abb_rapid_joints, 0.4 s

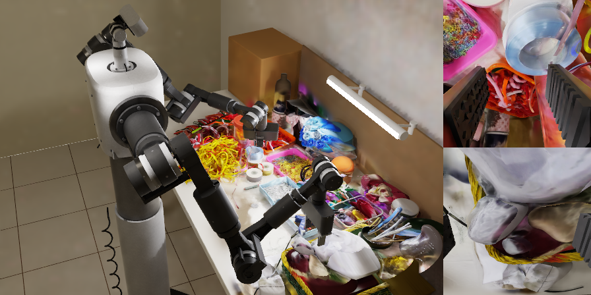R joints -69 75 101 -109 13 130 -5, 489 -435 162, 4 -1 -100, -3 -100 0, 80. L joints -128 -101 155 -67 -6 109 60, 587 177 116, 22 40 -89, -87 49 0, 39. Camera -253 -1453 1342, 31 77 -56, 93 -37 0
T_ROB_R: MoveAbsJ [-68.8,74.8,101.3,-108.5,12.9,129.7,-5.5], vmax, fine, tool0;
T_ROB_R: g_MoveTo 80.0;
T_ROB_L: MoveAbsJ [-127.7,-101.3,155.2,-67.5,-6.2,108.8,60.1], vmax, fine, tool0;
T_ROB_L: g_MoveTo 39.5;

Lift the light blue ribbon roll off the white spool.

T_ROB_R: MoveAbsJ [-68.5,74.7,101.3,-108.2,12.9,129.7,-5.6], vmax, fine, tool0;
T_ROB_L: MoveAbsJ [-125.9,-102.2,153.0,-62.6,-2.6,104.0,61.9], vmax, fine, tool0;
T_ROB_L: g_MoveTo 37.7;
